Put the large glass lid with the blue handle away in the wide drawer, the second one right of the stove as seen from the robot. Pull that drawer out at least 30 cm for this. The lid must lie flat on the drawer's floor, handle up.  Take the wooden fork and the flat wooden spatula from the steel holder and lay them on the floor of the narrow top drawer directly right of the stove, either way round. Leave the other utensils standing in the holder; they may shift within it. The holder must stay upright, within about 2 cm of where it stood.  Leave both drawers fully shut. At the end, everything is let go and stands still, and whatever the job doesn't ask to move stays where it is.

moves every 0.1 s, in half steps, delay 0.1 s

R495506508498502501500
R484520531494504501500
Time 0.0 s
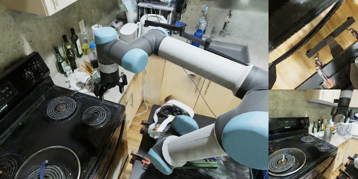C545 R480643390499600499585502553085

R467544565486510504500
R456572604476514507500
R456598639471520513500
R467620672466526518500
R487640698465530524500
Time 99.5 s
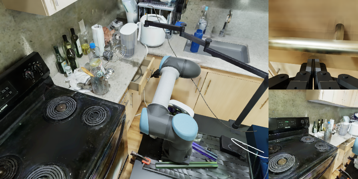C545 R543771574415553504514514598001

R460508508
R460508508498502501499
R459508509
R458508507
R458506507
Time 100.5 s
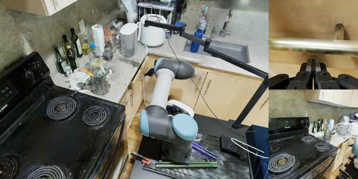C545 R529771579415553505515515598001

R465508505
R467508504
R469508503
R472508501
R475508501
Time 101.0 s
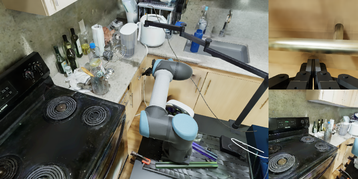C545 R524771581415552506516515598001

R475508501
R475510501
R476510498
R478510499
R480508498
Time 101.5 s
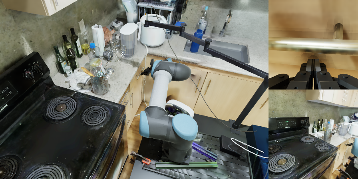C545 R521771582415552506516515598001

R480508498
R482508497
R482510497
R482510497
R484508496
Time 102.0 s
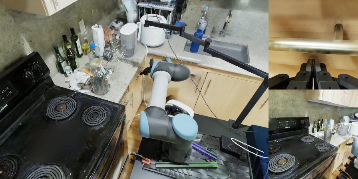C545 R519771583415552506516515598001

R484508496
R484508496
R482508497
R484508496
R485508498
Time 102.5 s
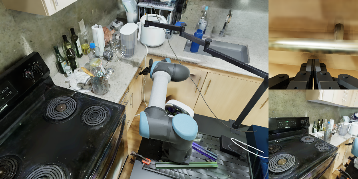C545 R518771583415552506516515598001

R485508498
R482508497
R484508496
R484510496
R486510497
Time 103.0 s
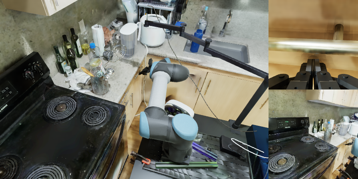C545 R517771584415552506516515598001

R488510496
R490508495
R490508495
R490508495
R492506495
R494506494
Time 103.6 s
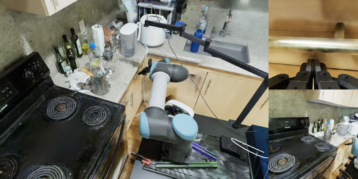C545 R516772584415552506516515598001

R495506496
R496504498
hold
hold
hold
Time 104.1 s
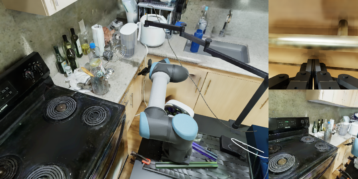C545 R515772583415552506516515598001

R509494499500502500540
R520488497500502500540
R529480498500502500540
R534476503500500500540
R537472503502500499540
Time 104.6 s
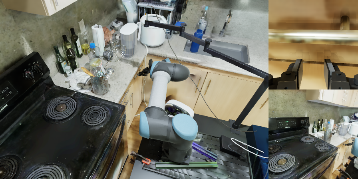C545 R517771582415552506516516597032

R538472505502500499540
R538468505502502499536
R539470507502502499524
R532474506502500499512
R523480507
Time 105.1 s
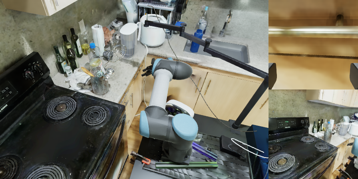C545 R523768581414552506516517597084

R514484508
R513490506
R511490507
R511490507
R511490507
R508492505
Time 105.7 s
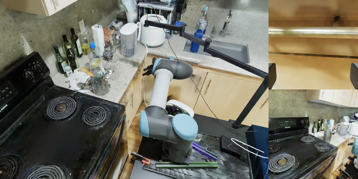C545 R525767582415552505516516597085

R505494504
R504496502
hold
hold
hold
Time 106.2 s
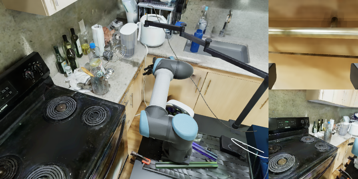C545 R526766582415552506516516597085

hold
hold
hold
hold
hold
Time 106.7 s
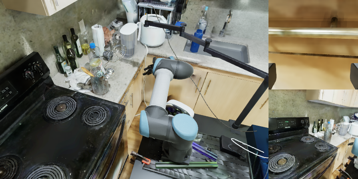C545 R526766582415552506516516597085

hold
hold
hold
hold
hold
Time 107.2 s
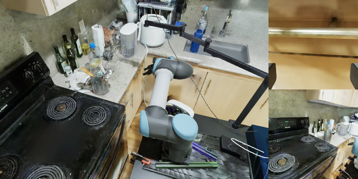C545 R526766582415552506516516597085

done
